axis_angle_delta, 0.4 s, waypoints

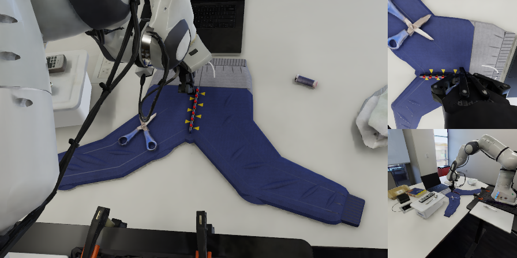R 622 -27 28, 0 0 -100, 100 -6 0, 1. Camera 4 -199 850, 51 16 -85, 9 -99 -13

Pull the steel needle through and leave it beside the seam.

position: 0.0 2.0 0.7; gripper: 0.0
